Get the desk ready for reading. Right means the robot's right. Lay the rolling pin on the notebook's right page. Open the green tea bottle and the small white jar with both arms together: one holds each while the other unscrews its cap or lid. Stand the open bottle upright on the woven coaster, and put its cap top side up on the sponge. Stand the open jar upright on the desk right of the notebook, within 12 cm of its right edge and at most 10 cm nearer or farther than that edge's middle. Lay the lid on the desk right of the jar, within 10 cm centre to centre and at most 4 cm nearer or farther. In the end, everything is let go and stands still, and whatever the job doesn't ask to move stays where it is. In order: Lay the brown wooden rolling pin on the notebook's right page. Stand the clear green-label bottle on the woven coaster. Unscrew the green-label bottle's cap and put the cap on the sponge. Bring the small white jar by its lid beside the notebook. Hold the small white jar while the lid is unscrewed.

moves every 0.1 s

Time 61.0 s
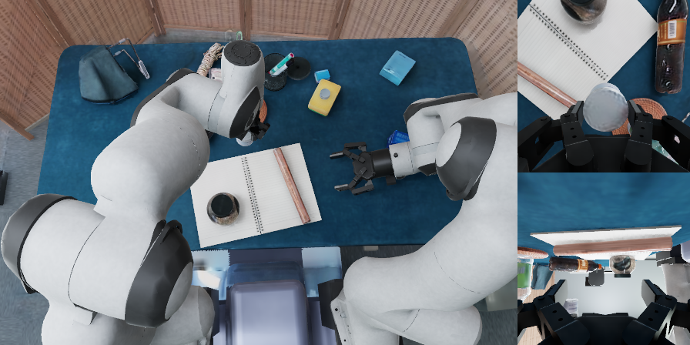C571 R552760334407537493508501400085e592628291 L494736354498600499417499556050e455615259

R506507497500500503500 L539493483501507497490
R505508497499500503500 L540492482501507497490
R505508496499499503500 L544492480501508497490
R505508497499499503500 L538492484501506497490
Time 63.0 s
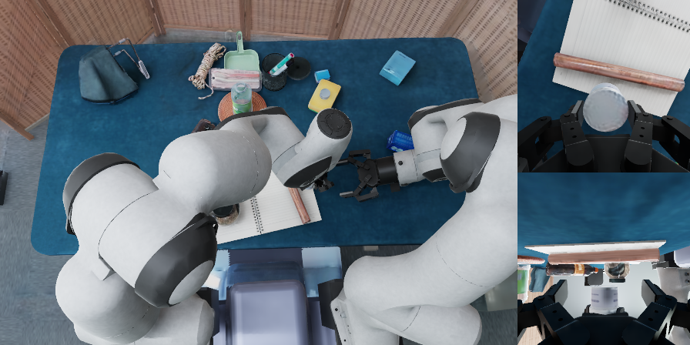C571 R556765331407536492508500400085e595631294 L537754328498600500448499585050e464620271

R504509502 L541520507499502498490
R504509502 L541513511499501498490
R504509503 L541509514
R504509503 L539507513500500498490
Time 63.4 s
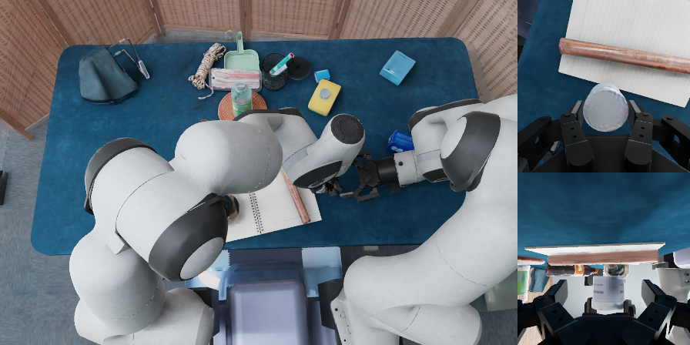C571 R556766330407536492508500400085e596632294 L546758328500600500451500587050e467624277

R504508503 L534506512
R503508503 L529505511
R503507503 L524504512
R503507502 L521503512500497501490
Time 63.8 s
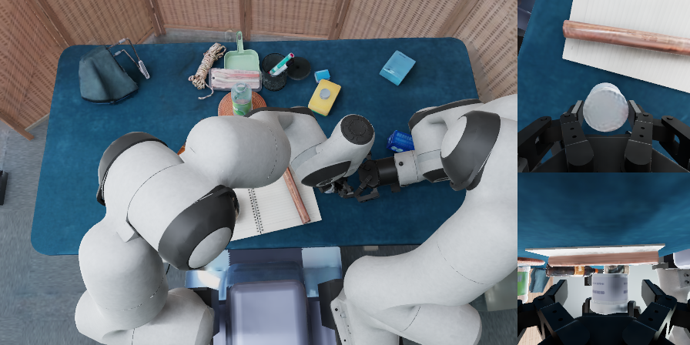C571 R557766331407536492508500400085e596633295 L552760328501600500453501588050e469627281

R502506502 L520502511500497501490
R501504502 L519502511500497501490
R499501502 L519501510500497501490
R498498501 L516501510500497502490
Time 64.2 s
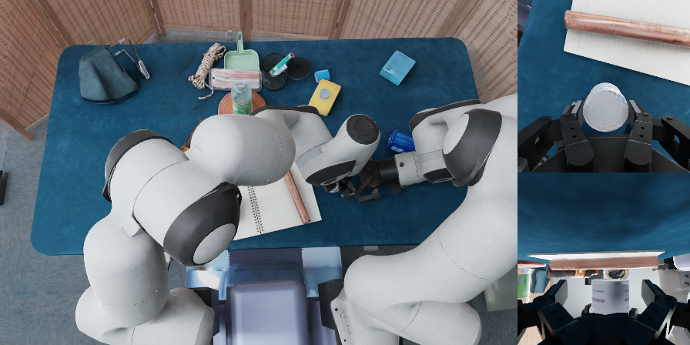C571 R558769331407535492508500400085e598635296 L555760328501600500453501588050e471628282

R497496501 L513501510500497502490
R498495500 L511501510500497501490
R499495499 L509501510500497501490
R500496499 L508501510500497501490
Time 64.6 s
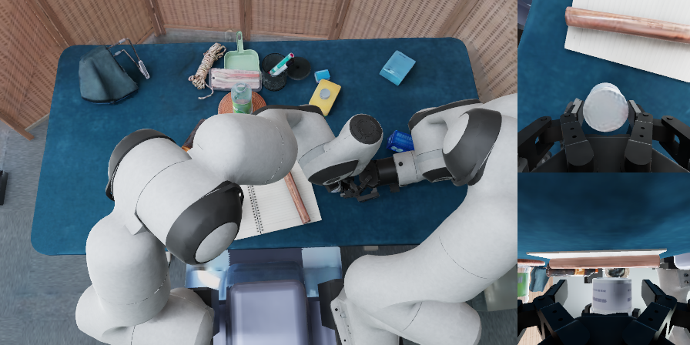C571 R557768331406534492509500400085e598635297 L556760329501600500453501588050e472629283

R500497499 L508500510500497501490
R501497499 L508500508
R501498499 L507500505
R501498499 L504500503
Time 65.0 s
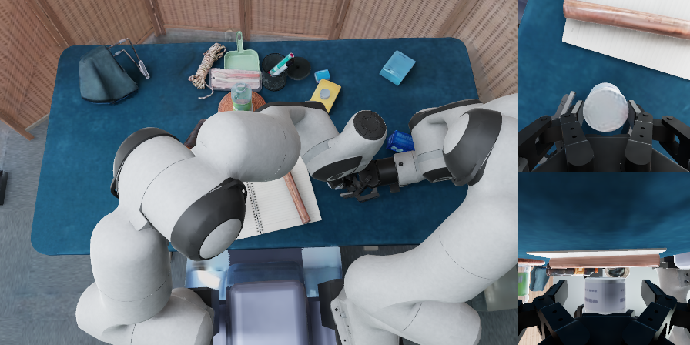C571 R557768331406533492509500400085e599635297 L558760331500600500451500587050e473630284

R500498499
R500498499
R500498499
R500499499 L498499499
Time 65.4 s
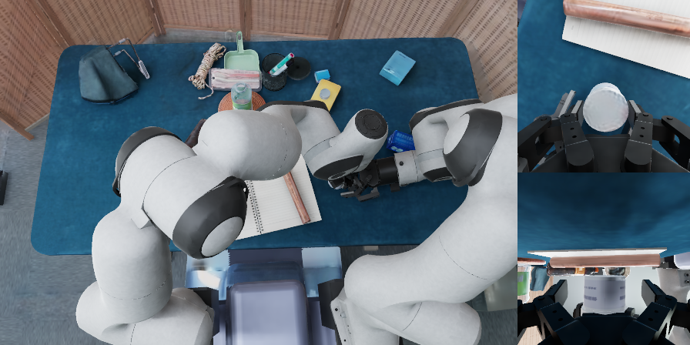C571 R557768332406534492509500400085e598635296 L558761331500600500450500587050e473631285

R500499498 L499499499
L499499499
L499499499
L499499499
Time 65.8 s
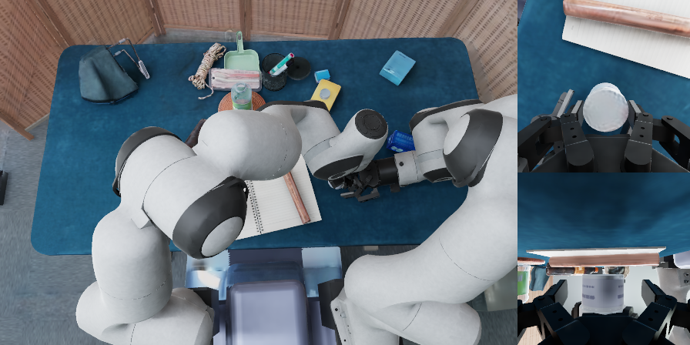C571 R557767331406534492508500400085e598634296 L558761331500600500450500587050e473631285

L499499499
L499499499
L499499499
L499499499
L499499499
L499499499
L499499499
L499499499
L499499499
R498502501 L498499499
R497503501 L498499499
R497503501
R497502501
R498502501
